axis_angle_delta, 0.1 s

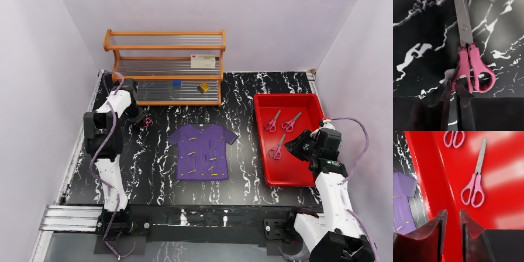R 284 -310 134, 78 9 -62, -28 -84 -47, 17. L 437 311 17, 17 12 -98, 79 -61 6, 6. Camera -142 32 947, 51 2 -86, 2 -100 -1

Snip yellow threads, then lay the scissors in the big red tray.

right position: -0.6 2.0 0.3; rotation: -0.01 -0.27 0.96 1.6; gripper: 1.6
left position: 0.3 -0.5 4.4; rotation: 0.02 -0.85 -0.53 1.8; gripper: 0.0
